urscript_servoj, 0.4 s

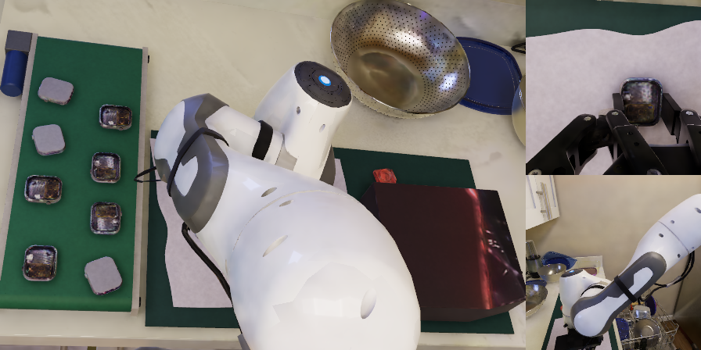R joints 49 22 17 -113 1 133 69, 557 -222 22, 1 16 -99, 100 -5 0, 39. Camera 145 -9 859, 49 -30 -82, -16 -96 25
servoj([0.8566, 0.3804, 0.3042, -1.9799, 0.0218, 2.3151, 1.1977])
rq_move(142)

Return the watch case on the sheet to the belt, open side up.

servoj([0.9246, 0.3218, 0.3245, -1.9318, 0.0234, 2.2356, 1.3828])
rq_move(254)
